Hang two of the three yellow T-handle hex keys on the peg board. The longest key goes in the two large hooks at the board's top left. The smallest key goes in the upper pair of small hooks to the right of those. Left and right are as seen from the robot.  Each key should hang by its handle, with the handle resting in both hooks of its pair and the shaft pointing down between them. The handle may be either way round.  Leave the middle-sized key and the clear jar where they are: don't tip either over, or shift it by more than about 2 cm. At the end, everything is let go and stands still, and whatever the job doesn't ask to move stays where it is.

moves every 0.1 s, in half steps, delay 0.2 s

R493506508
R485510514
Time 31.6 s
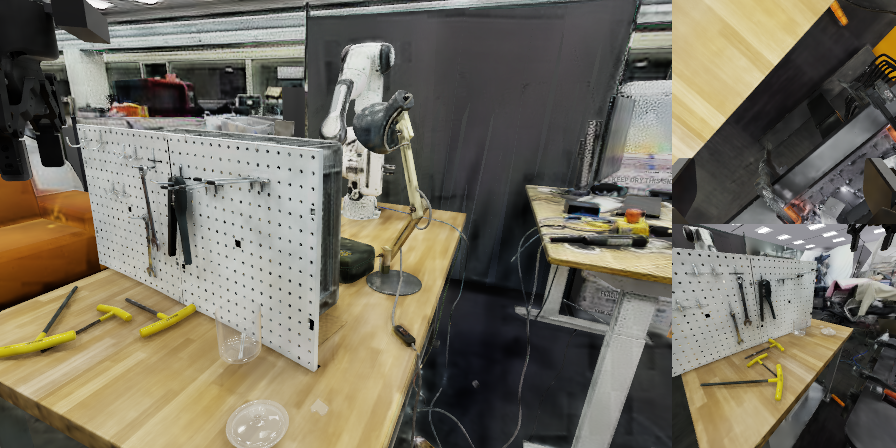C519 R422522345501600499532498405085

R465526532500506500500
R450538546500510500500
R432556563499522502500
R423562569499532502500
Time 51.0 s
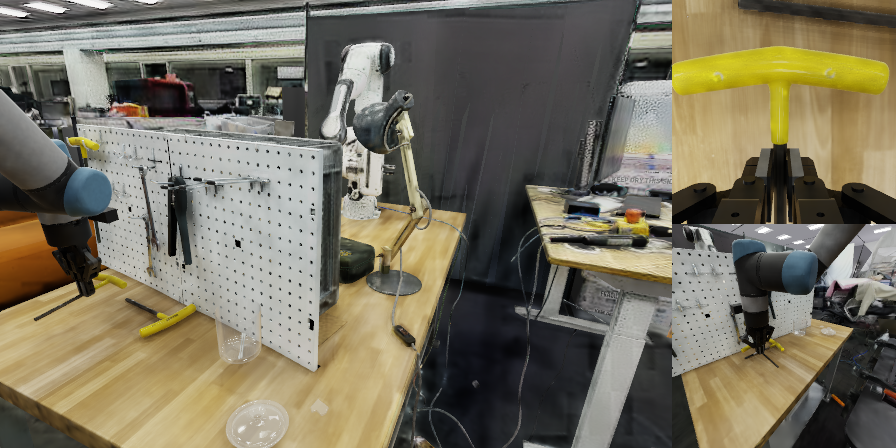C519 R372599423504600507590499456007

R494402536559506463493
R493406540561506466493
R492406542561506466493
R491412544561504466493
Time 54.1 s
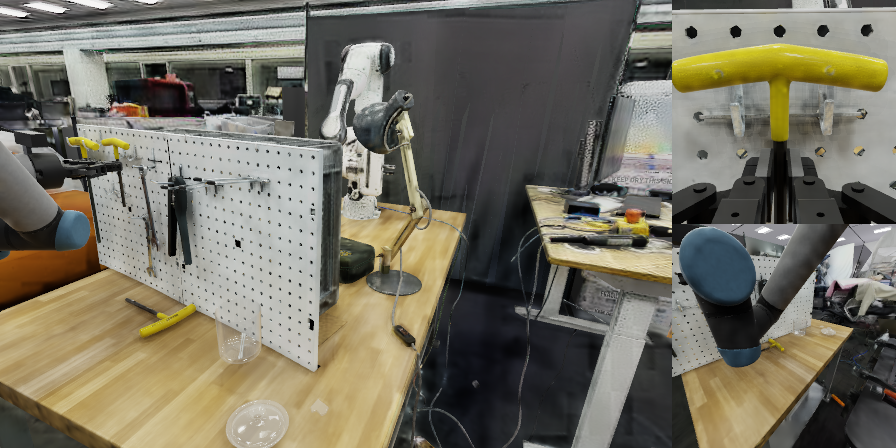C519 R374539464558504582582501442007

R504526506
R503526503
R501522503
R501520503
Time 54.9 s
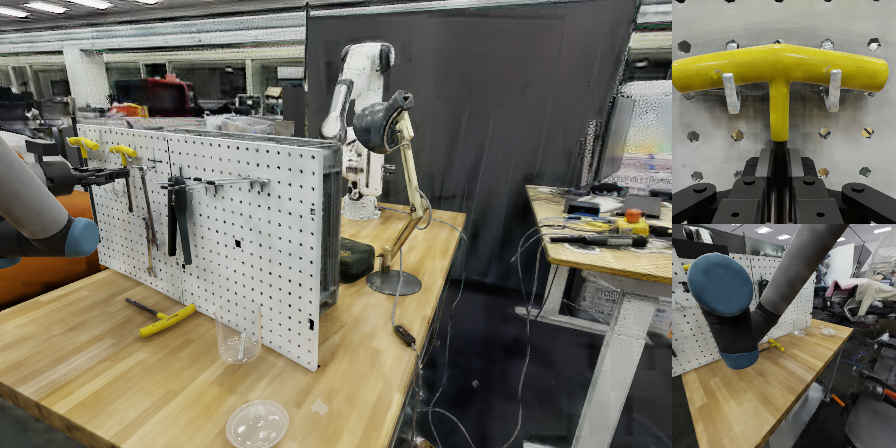C519 R376543466558504582582501442007

R500506500
R500506500
R500506500
R500504500
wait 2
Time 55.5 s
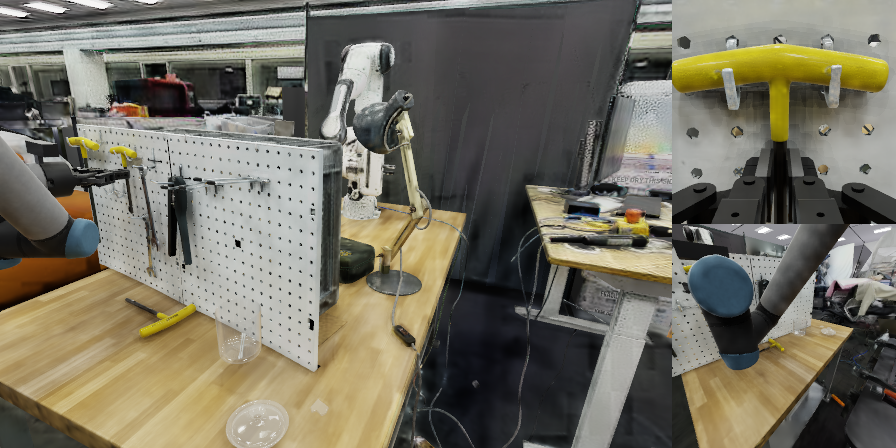C519 R376544466558504582582501442007

hold
R500502500500502500540
R500500500500502500540
R500500500500500500540
R498500499500500500540
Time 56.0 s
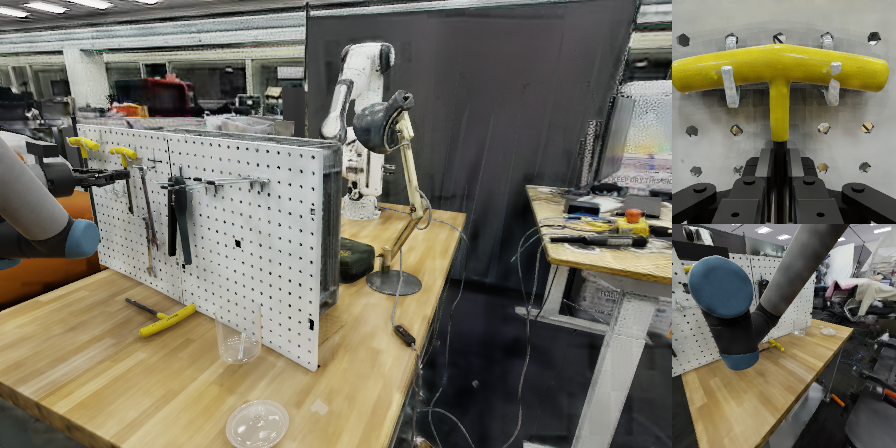C519 R376544466558504581581501442013

R494498492502500501540
R489496483502500501540
R473498461500500500530
R460496444500500500518
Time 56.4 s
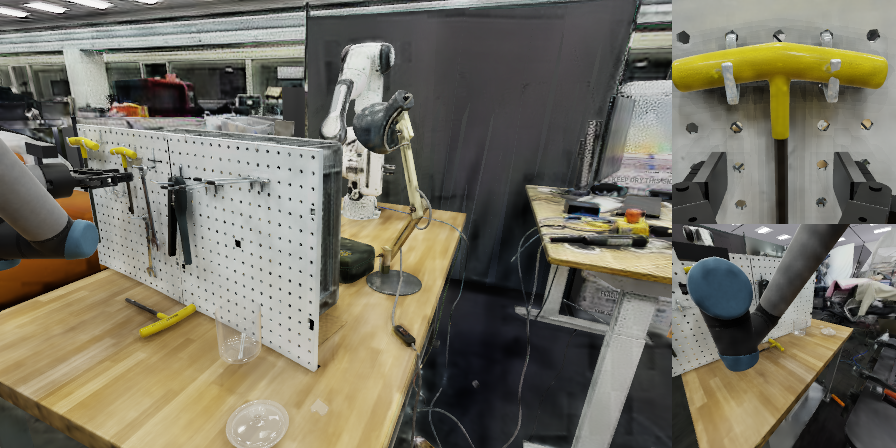C519 R376545466558504581581501442061

R443494419500500500506
R437492406
R439492409
R449492421
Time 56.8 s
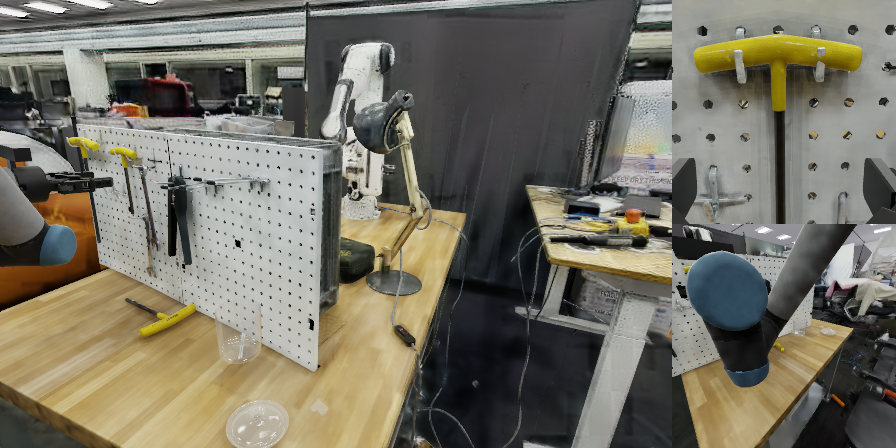C519 R368545455558504581581501442085

R463494447
R476494464
R488494485
R494494492
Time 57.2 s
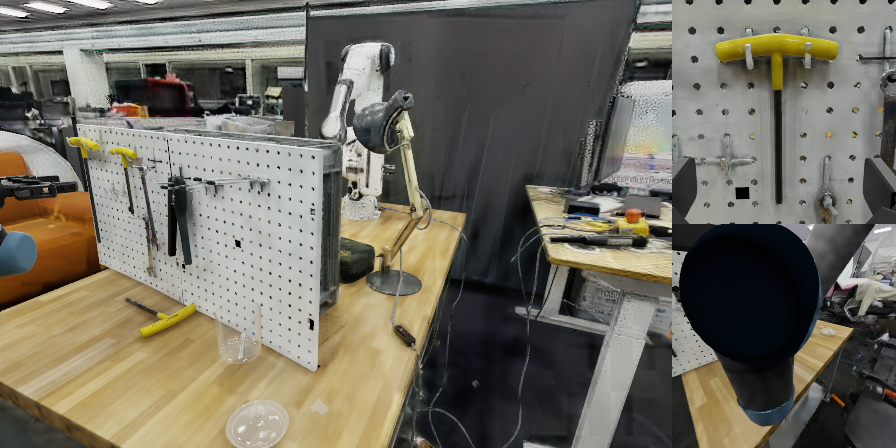C519 R360545442558504581581500442085

R499494497
R499494497
R499494497
R499494497
R500496500
hold
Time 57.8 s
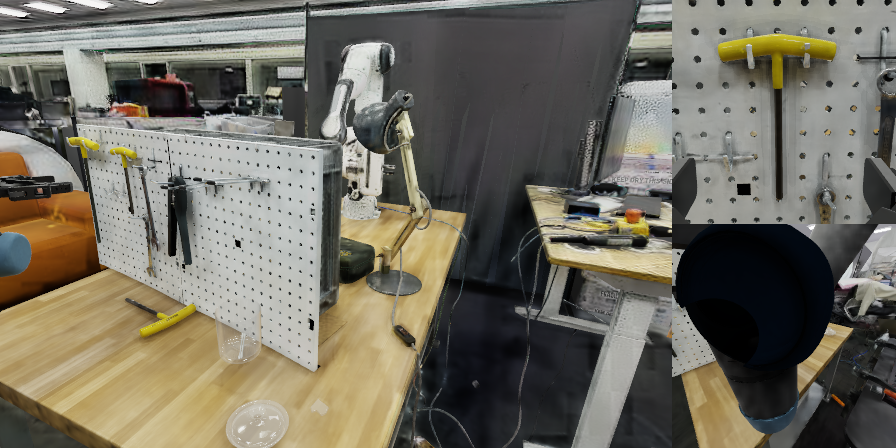C519 R359545441558504581581501442085

hold
hold
hold
hold
